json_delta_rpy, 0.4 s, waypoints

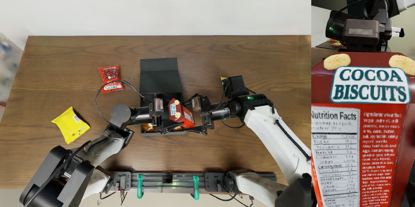R 227 -58 200, -7 90 -42, 100 5 -5, 90. L 228 -31 254, 8 -99 9, -99 -7 10, 72. Camera 68 38 792, 33 2 -94, 1 -100 -2

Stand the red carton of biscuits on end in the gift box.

{"right": {"position": {"x": 4.4, "y": -45.7, "z": 19.2}, "rotation": {"roll": -0.9, "pitch": 0.4, "yaw": 0.2}, "grip": 0.99}, "left": {"position": {"x": 0.4, "y": 0.8, "z": 0.9}, "rotation": {"roll": -0.1, "pitch": 0.1, "yaw": 0.3}, "grip": 0.73}}
